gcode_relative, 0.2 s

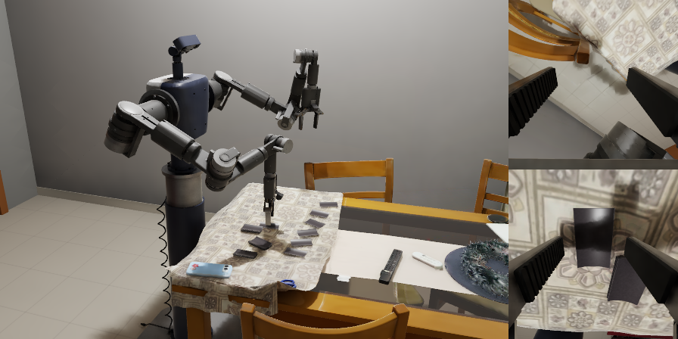R 423 -62 33, 0 1 -100, 16 -99 -1, 66. L 462 382 309, -5 -1 -100, -67 -74 4, 75. Camera 950 -1673 869, -32 88 -34, 94 35 0

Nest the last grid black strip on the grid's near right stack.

T1 G91 G1 X1.5 Y0.7 Z-8.3 A0.0 B0.0 C0.0 S65.4
